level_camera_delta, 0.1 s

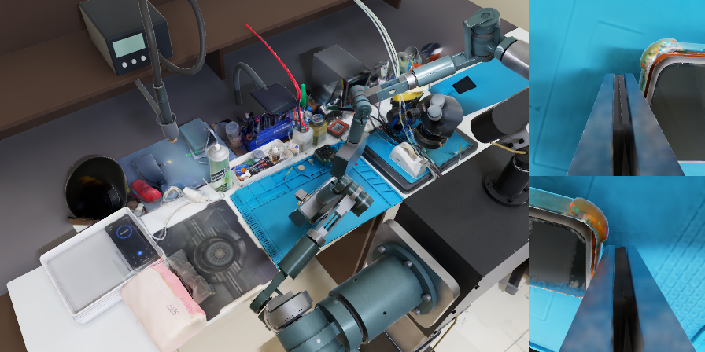R 255 1090 866, -7 100 -7, 55 9 83, 0. L 117 1087 734, -27 91 32, 70 -5 71, 0. Camera 1146, 0 78 63, 100 0 0

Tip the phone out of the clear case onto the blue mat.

R527491500500517501500 L515497514516517513500
